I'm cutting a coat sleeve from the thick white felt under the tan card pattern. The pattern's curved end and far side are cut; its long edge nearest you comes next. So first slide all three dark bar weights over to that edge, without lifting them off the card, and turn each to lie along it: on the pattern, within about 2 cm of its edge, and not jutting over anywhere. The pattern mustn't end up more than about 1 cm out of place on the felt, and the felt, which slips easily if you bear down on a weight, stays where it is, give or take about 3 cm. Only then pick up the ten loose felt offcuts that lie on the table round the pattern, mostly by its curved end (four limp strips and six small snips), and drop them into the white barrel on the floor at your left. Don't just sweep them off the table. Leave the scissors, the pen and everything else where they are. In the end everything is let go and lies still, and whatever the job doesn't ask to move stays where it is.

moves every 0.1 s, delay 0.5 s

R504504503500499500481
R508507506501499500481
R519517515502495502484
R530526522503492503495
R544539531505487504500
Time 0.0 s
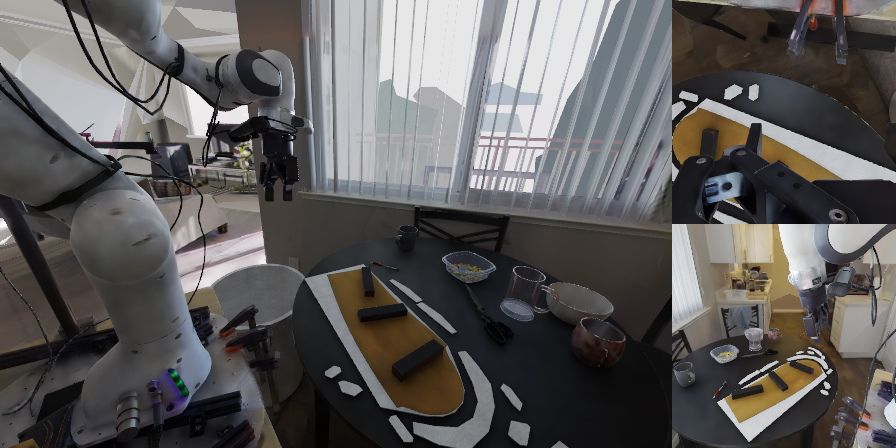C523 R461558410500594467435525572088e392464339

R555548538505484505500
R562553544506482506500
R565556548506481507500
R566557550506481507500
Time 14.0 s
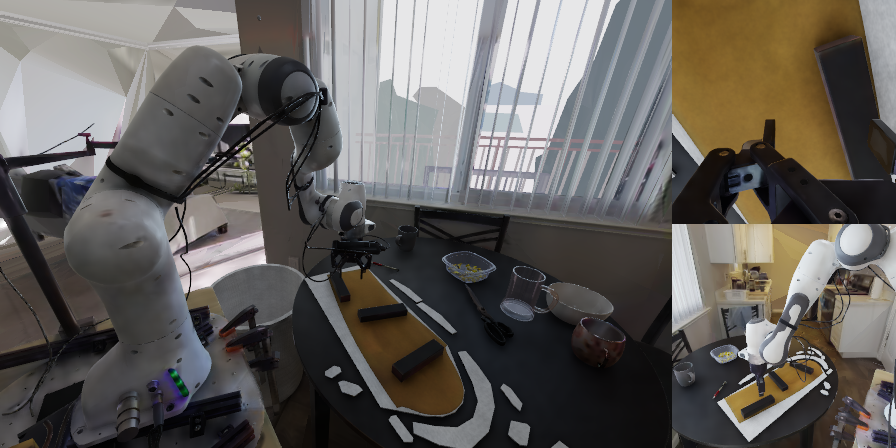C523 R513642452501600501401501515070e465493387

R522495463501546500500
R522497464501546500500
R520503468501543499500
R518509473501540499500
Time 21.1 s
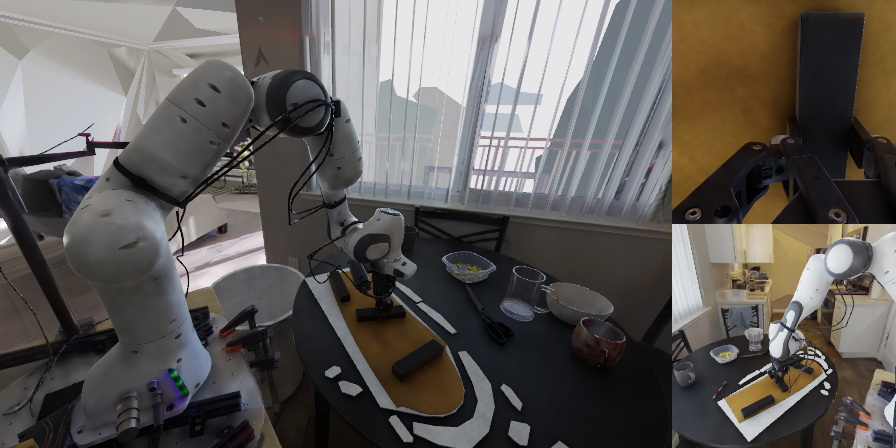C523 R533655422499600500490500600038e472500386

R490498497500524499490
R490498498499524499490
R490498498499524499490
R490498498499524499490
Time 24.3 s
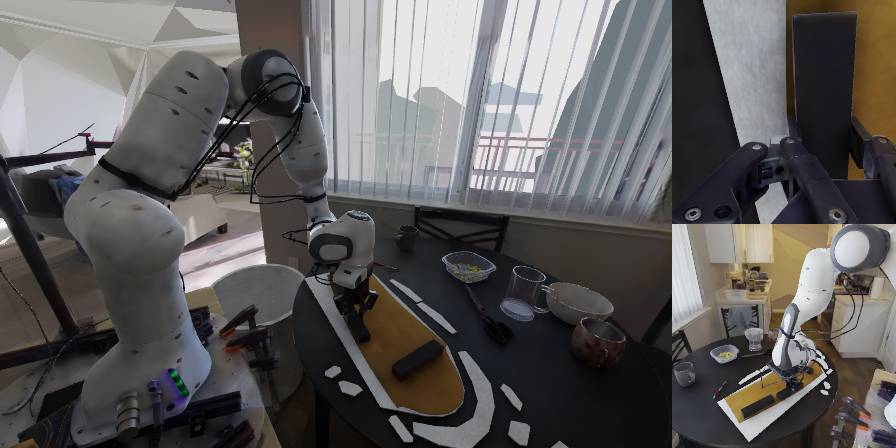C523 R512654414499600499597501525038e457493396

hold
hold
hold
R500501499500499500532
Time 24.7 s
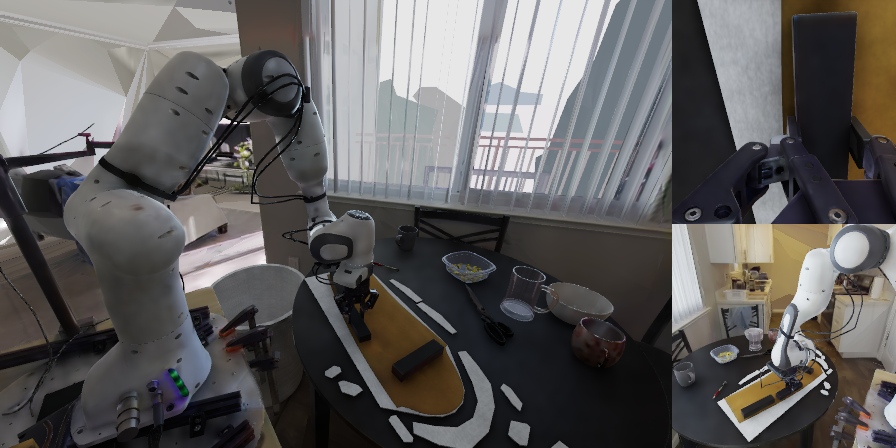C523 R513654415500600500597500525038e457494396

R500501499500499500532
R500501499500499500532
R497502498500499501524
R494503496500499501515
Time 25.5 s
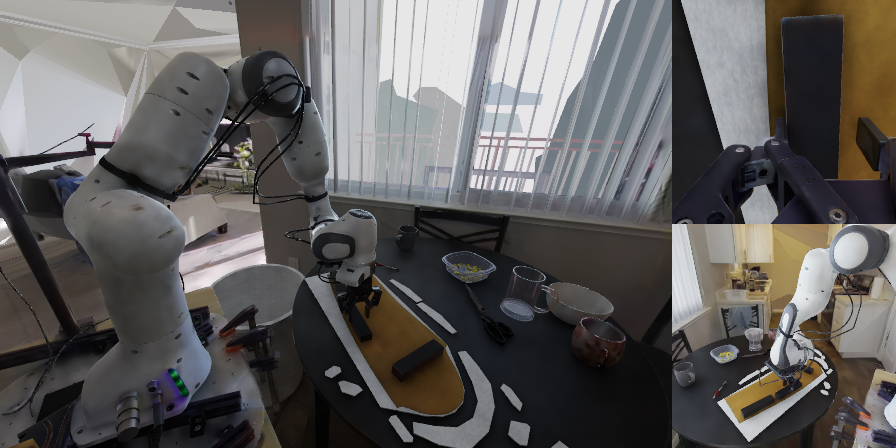C523 R515654416501600500597499525060e457494396

R498501500
hold
hold
hold
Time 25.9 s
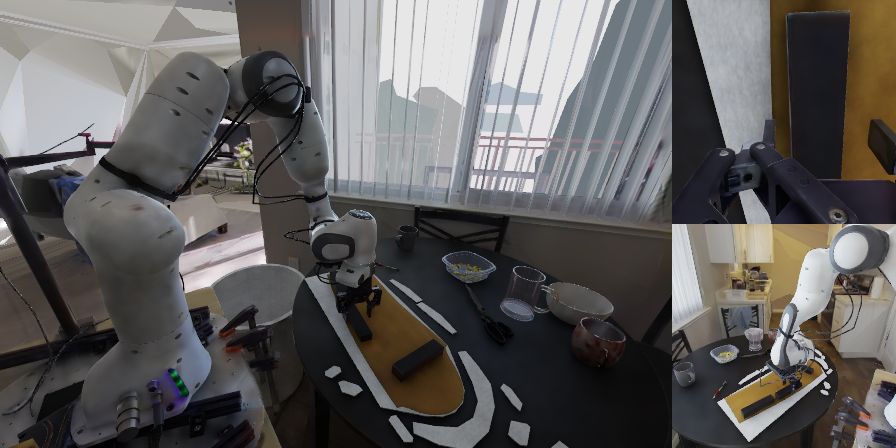C523 R514654415500600500597500526070e457494396

R500493500
R500488500
R502471498500496500500
R504456495499492500500
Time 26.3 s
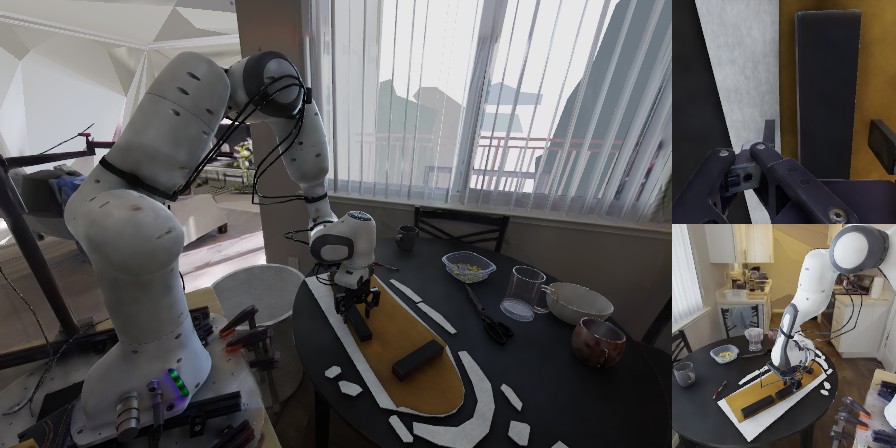C523 R513655415500600500597500526070e458494396

R511454485499479501500
R514458477499469502500
R518470469498462503500
R522481462498459503500
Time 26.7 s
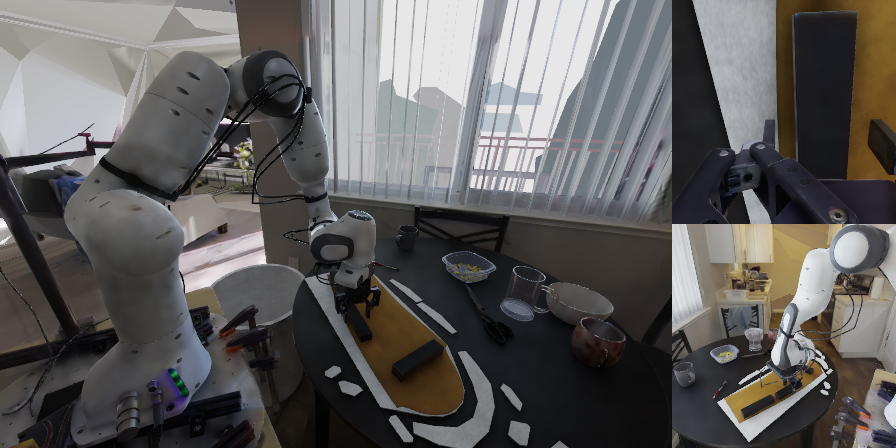C523 R514654415500600501597499526070e457493395

R525490460498458503500
R525496463498457503500
R525498467498456503500
R527498471498456503500
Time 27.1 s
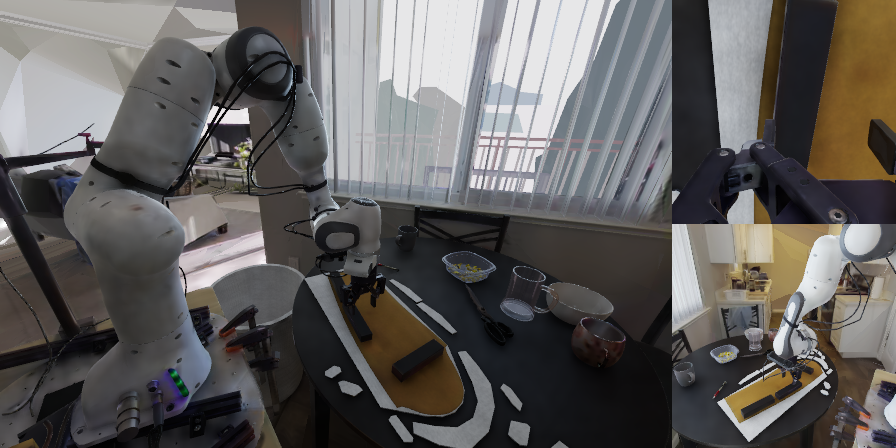C523 R519643413503600501589497546070e455487390

R529499472499456503500
R530500472499456503500
R531502470498456503500
R532504469498456503500
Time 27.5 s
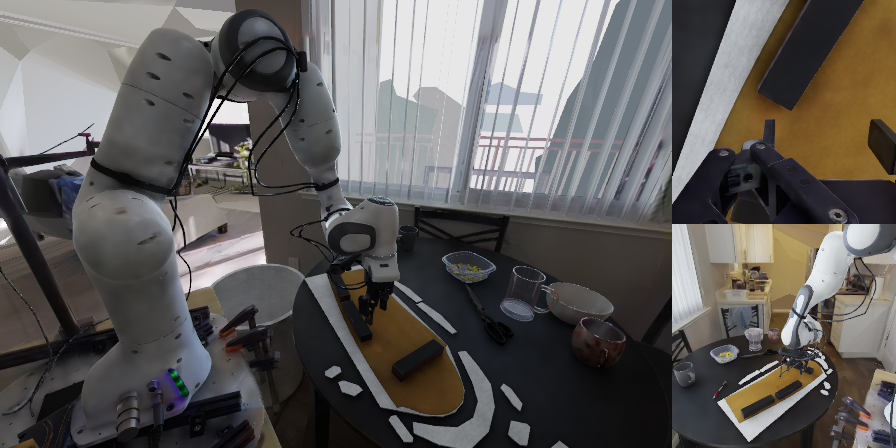C523 R527640401502600501562498579070e460484381

R532509470498456503500
R533513470498456503500
R531520473498459502500
R528526475497462502500
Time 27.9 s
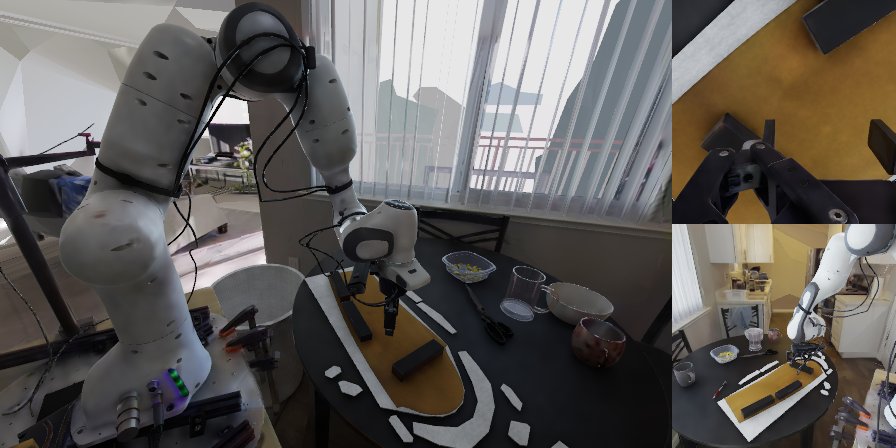C523 R536638391502600501521498598070e465484373

R520529483497472503500
R514530491498480503500
R509524497498488503500
R507518500498493502500
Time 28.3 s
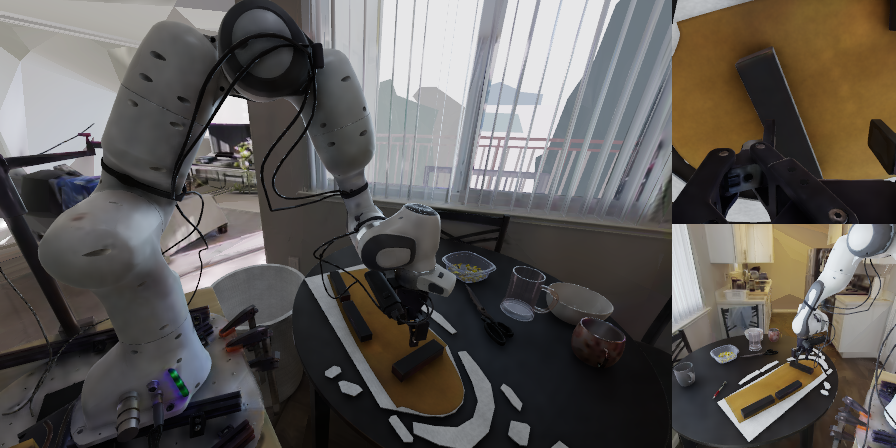C523 R545638382502600502477499597070e470486364

R506512501498497502500
R505508500498498502500
R504507499
R504507498498499502500
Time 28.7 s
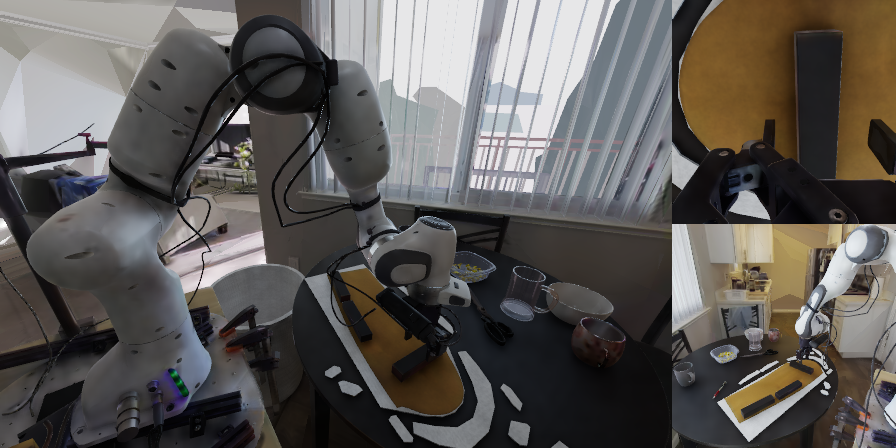C523 R549643376502600502451499587070e475490360

R502507498
R502506497
R501504498
R501501498
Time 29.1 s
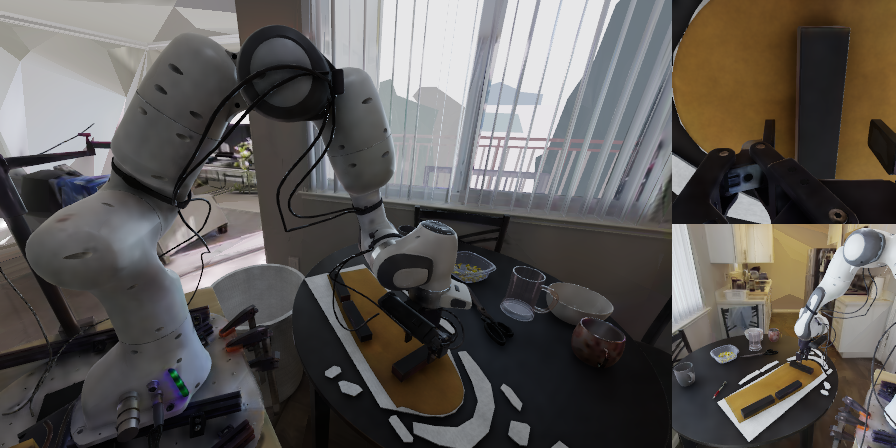C523 R550645377501600502448499585070e477492360

hold
R499498499
R499498499
R499498499
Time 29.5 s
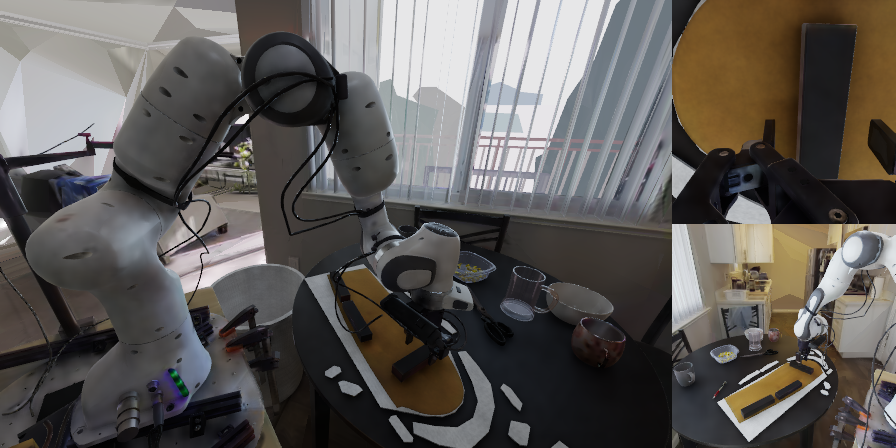C523 R551647376500600501447499585070e478494360

R498498500
R498498500
R498498500
R498498500
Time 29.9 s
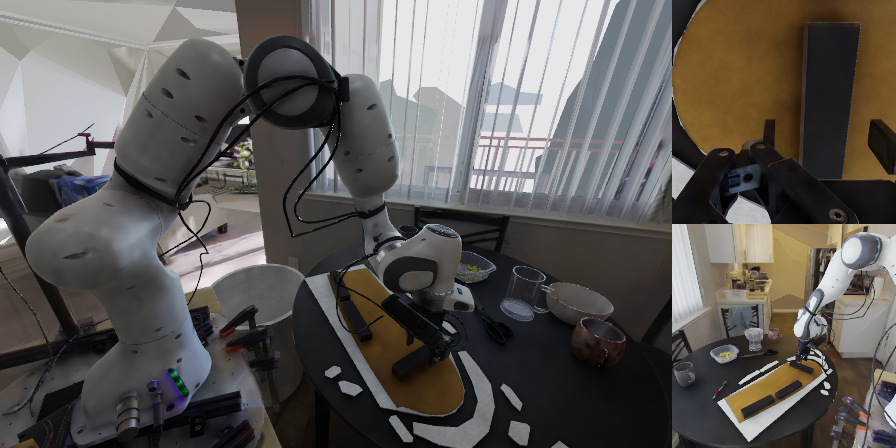C523 R551647376499600500447499585070e479494360

R498498500
R498498500
R498498500
R498498500
R498498500
R498498499
R499498499
hold
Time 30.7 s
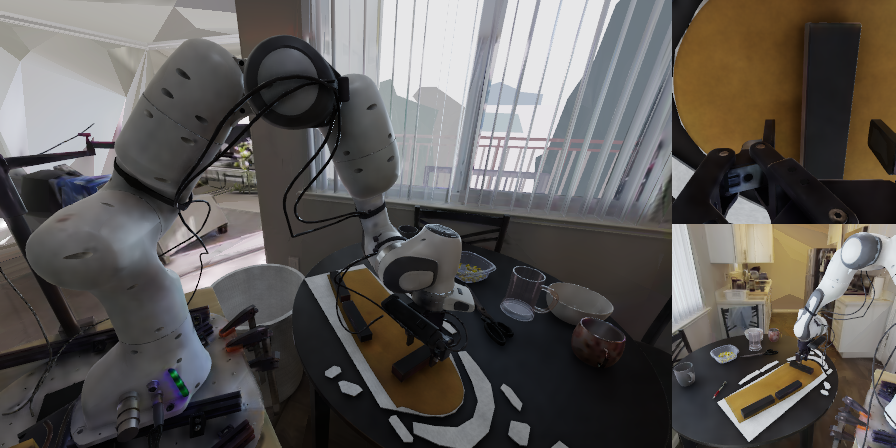C523 R551647376499600500447500585070e479494360

hold
hold
hold
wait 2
R500500503
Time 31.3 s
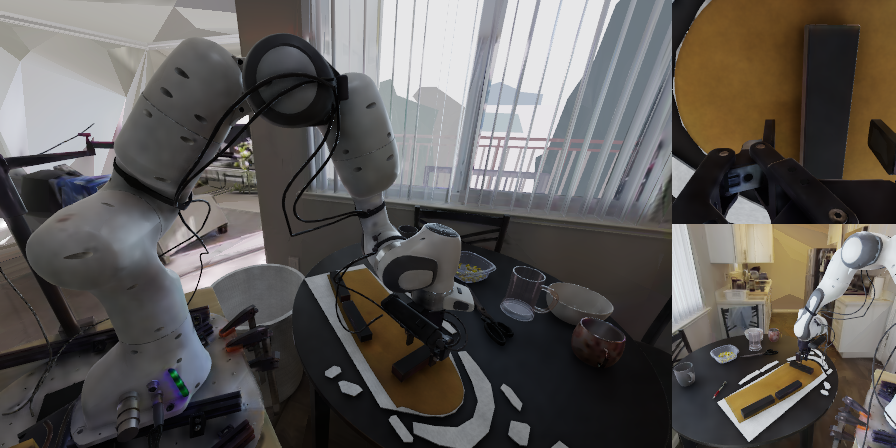C523 R551647376499600500448500585070e478494360

R500500506
R500505508
R501511511500499500500
R501519509
R502526506
R503527503
R507526502
R511520502
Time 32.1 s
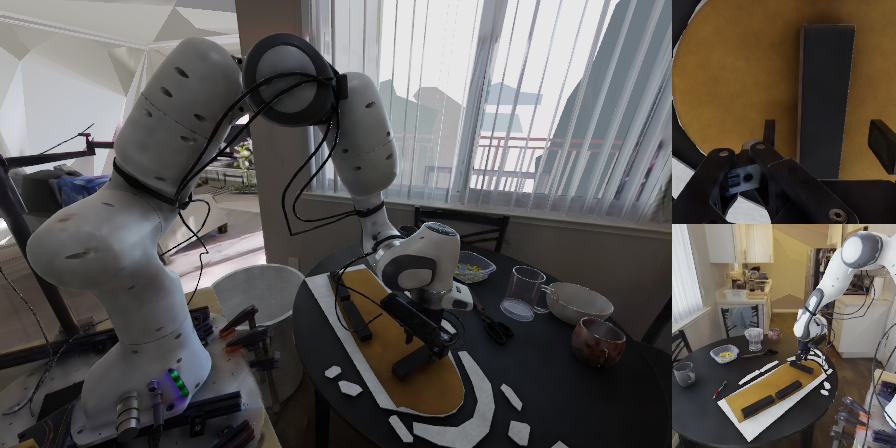C523 R551647377499600500447500585070e478494361

R513515503501500497500
R513512503501500497500
R512511503501500497500
R512510502
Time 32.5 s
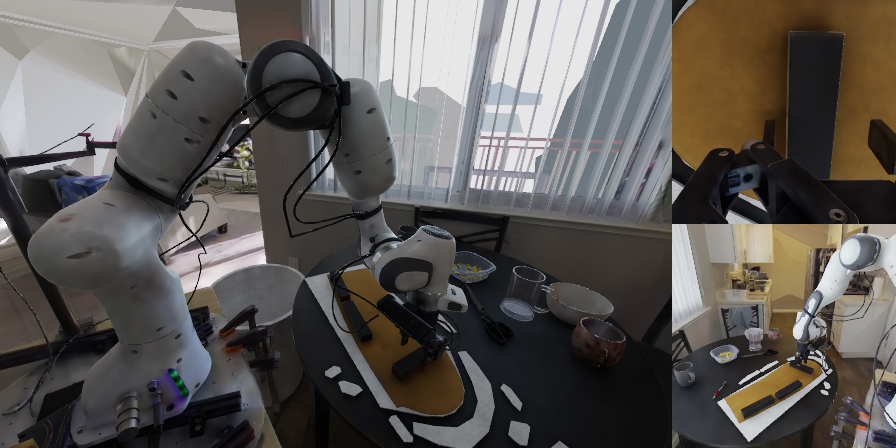C523 R548650378497600499447499585070e479495362

R511511502
R509510502
R507508501
R504504501500500499460
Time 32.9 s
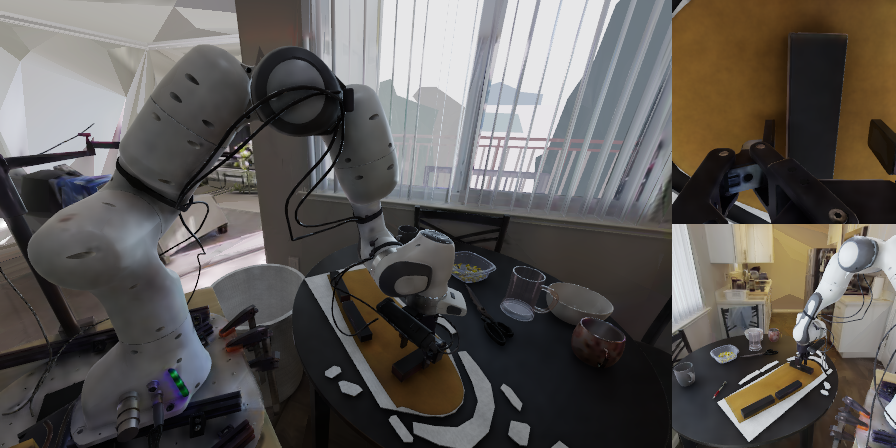C523 R548652378497600499447499585070e480497362

R502499500500500500460
R501497500500500500460
R499496499500500500460
R498496499500500500460
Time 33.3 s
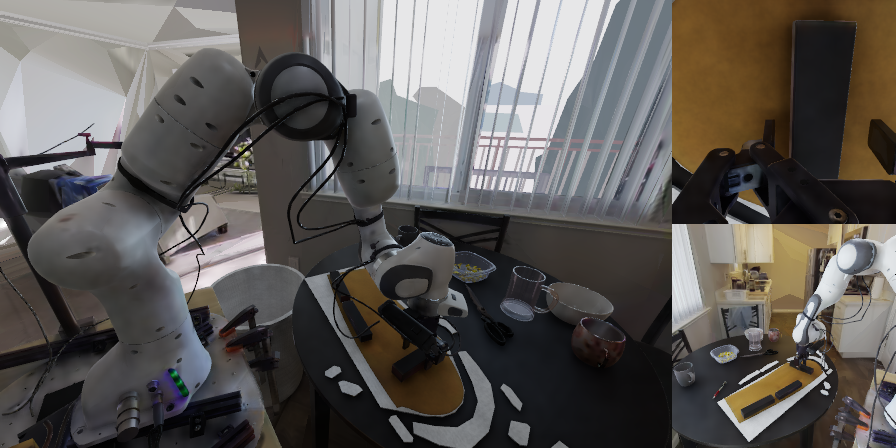C523 R550654379499600500447500585070e481499362

R496497501500500501463
R496497501500500501463
R496497501500500501463
R496497501
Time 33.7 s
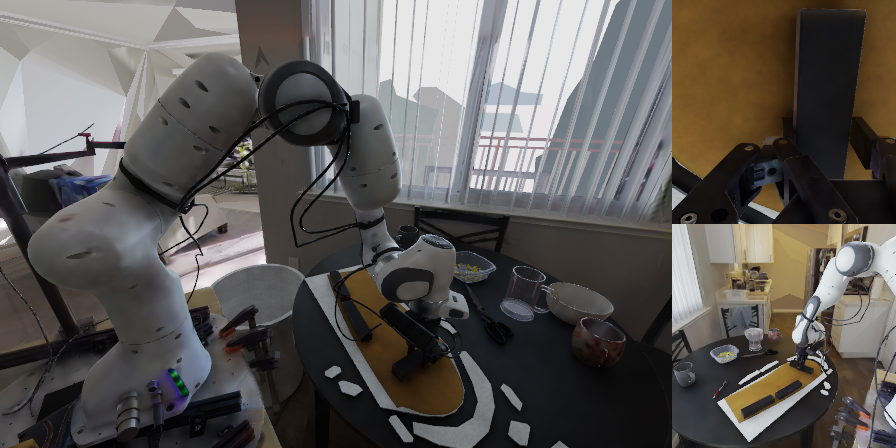C523 R552655379500600500447500585042e482500362

R496497501
R496497501
R496497501
R496497501
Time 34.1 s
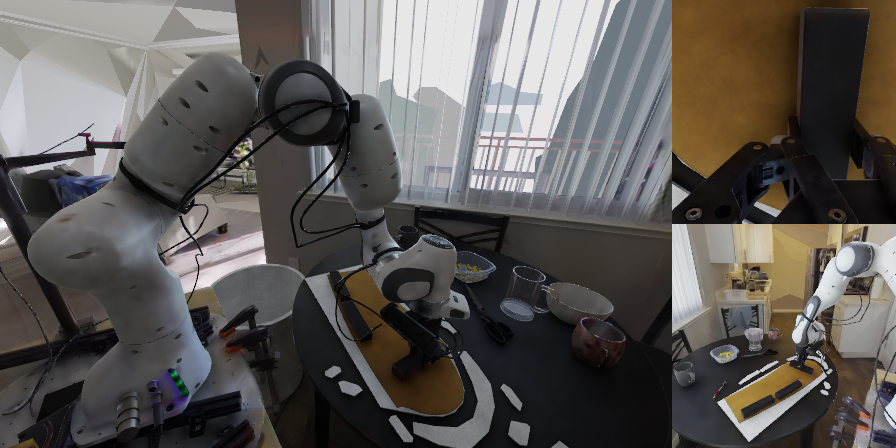C523 R552655379500600500447500585037e482500362

R496497501
R496497501500499501490
R495496500500498501490
R493496500500494501490
R492496499500491501490
R491496498500486500490
R490496497500483500490
R489496495501479500490
R489496494501477499490
R489496492501476499490
R490496491501475498490
R491496492501475498490
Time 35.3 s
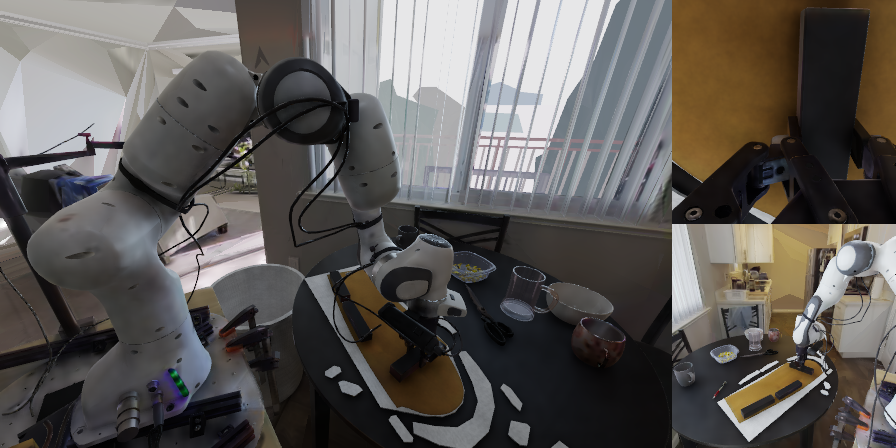C523 R550655379499600499440500580037e482499362

R492496492501475498490
R492497492501475498490
R493498493502475497490
R493498493502475497490
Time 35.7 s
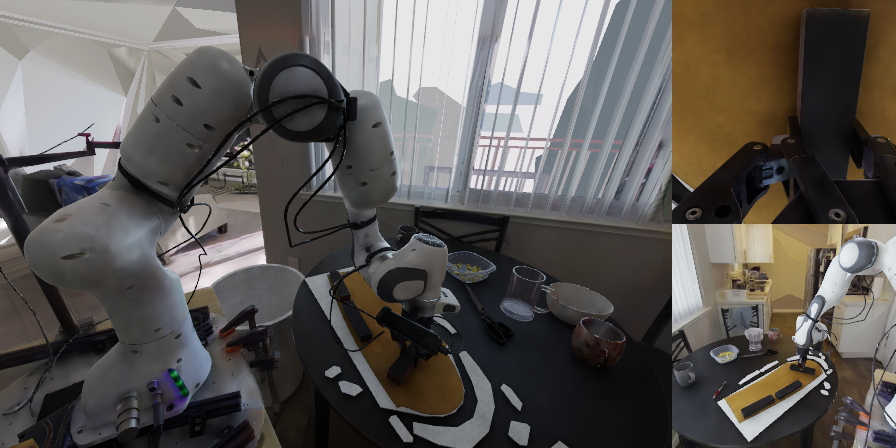C523 R545655379498600499425499566037e481498359

R493498493502475497490
R493498492502475497490
R493498492502475497490
R494498492502475498490
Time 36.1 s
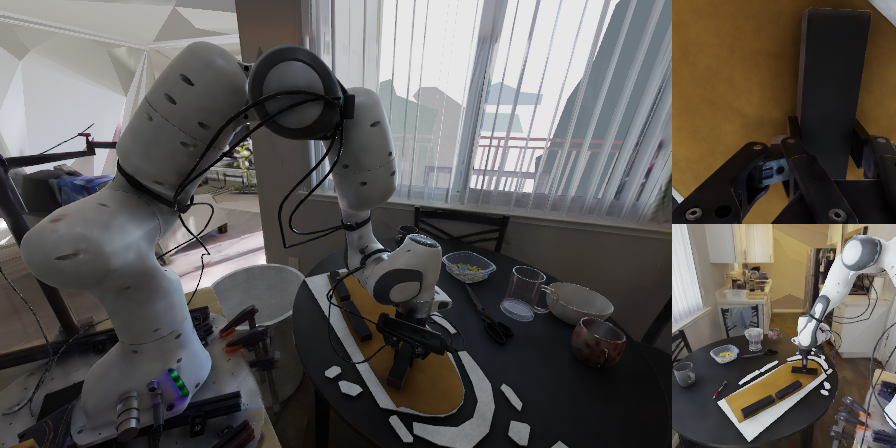C523 R541655378497600498411498546037e481497357

R494498493502475498490
R495498493502475498490
R495498493502474497490
R495498494502474497490
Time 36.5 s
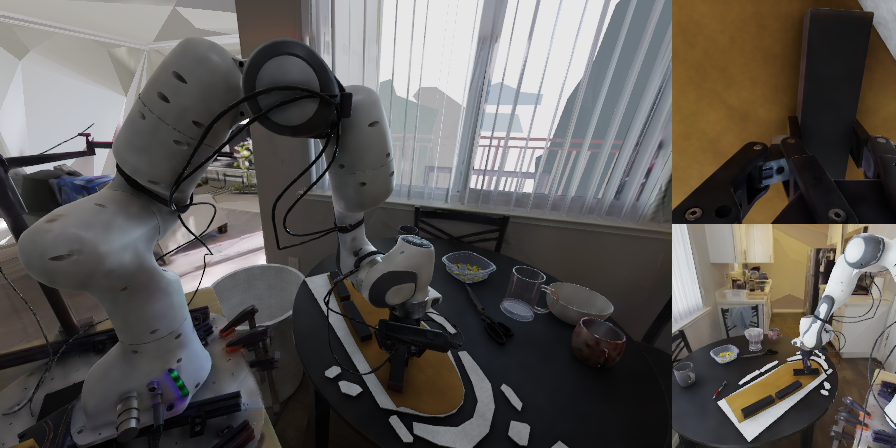C523 R537655377498600499403498524037e480495354

R495498494502474497490
R496498495502475497490
R496498496503475497490
R497498497503478497490
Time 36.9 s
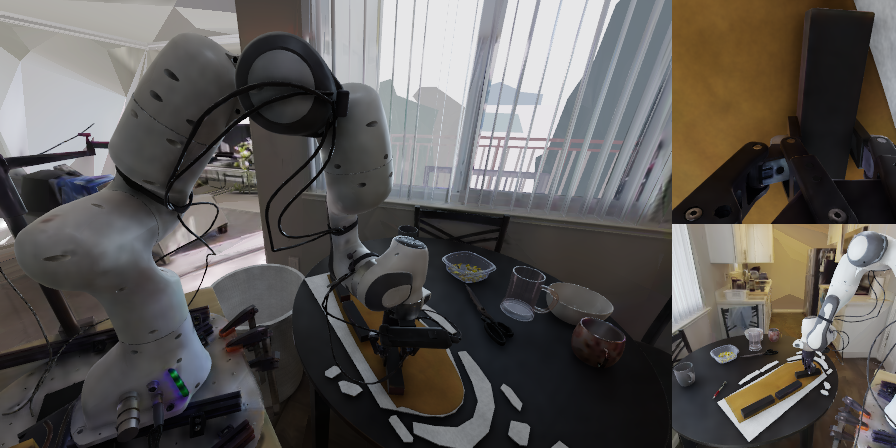C523 R533655376497600498400497500037e479494352

R499499499503480497490
R501499500503485497490
R503500501503488498490
R505500503503492498490
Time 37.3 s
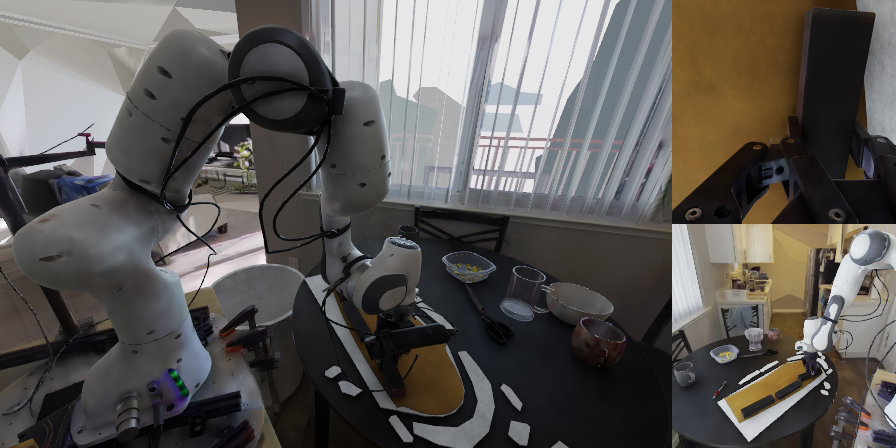C523 R530655374497600497403497476038e479493350

R506500503503494498490
R507500504503496497490
R507500504503496497490
R507500504503496497490
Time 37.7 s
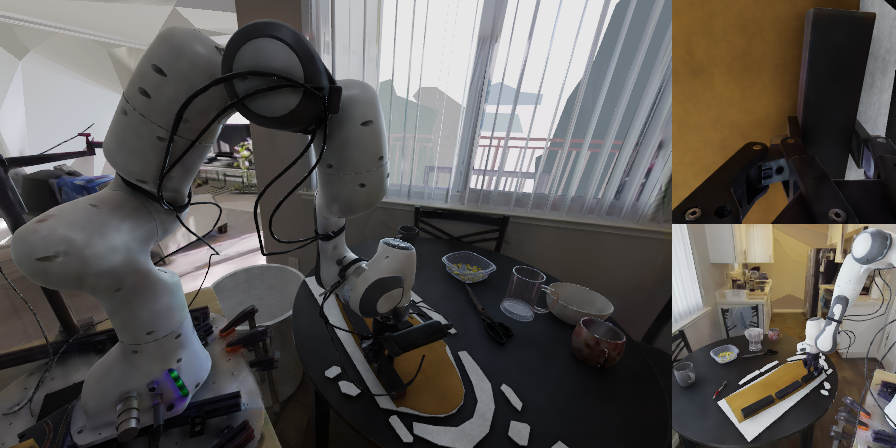C523 R527655373498600497408497461038e478492348

R507500504503497497490
R508500503502499498490
R507500503
R507500502
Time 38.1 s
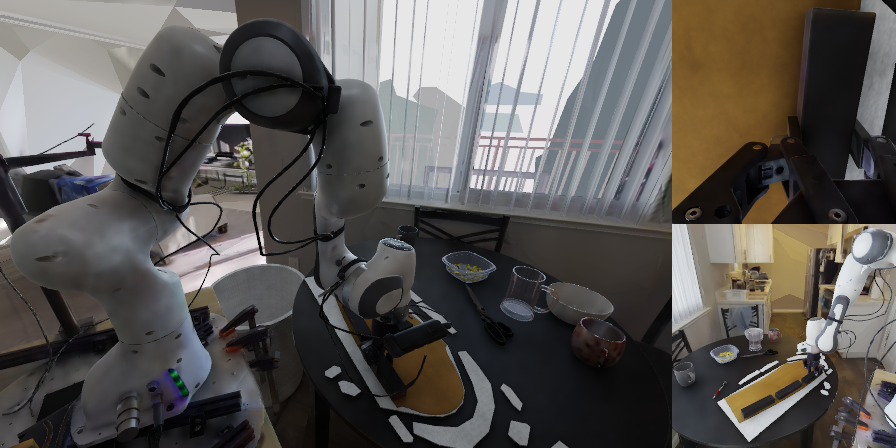C523 R527655373498600498409497458038e478492348

R507500502
R506500501
R506500501
R505500500
